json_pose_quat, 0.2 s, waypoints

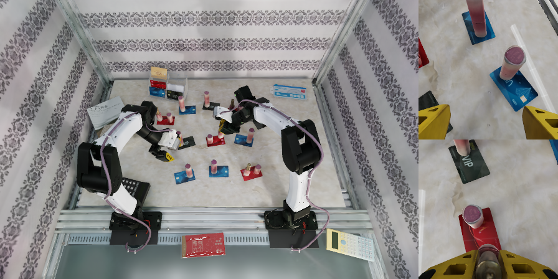R 374 -40 98, 7 65 -76, 100 -10 1, 14. L 243 150 134, -19 -63 -76, -94 34 -4, 57. Camera -174 0 957, 50 1 -87, 0 -100 -2
{"right": {"position": [0.374, -0.040, 0.098], "rotation": [0.229, -0.693, -0.632, -0.261], "gripper": 0.014}, "left": {"position": [0.243, 0.150, 0.134], "rotation": [0.275, 0.532, -0.771, 0.216], "gripper": 0.057}}

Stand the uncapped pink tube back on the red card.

{"right": {"position": [0.368, -0.038, 0.091], "rotation": [0.226, -0.695, -0.636, -0.247], "gripper": 0.000}, "left": {"position": [0.228, 0.160, 0.122], "rotation": [0.288, 0.466, -0.819, 0.167], "gripper": 0.058}}
